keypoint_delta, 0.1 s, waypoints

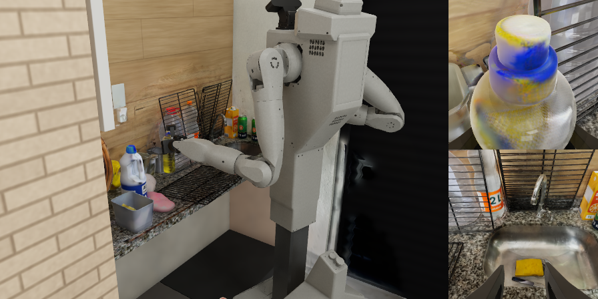R 235 550 2090, -78 32 54, 57 0 82, 34. L -282 675 1884, -41 38 83, 90 1 43, 58. Base. Camera 850, 0 34 94, 100 0 0

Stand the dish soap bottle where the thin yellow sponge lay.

R500500500497500497503500504 L590490470465500483535500517 B500500500
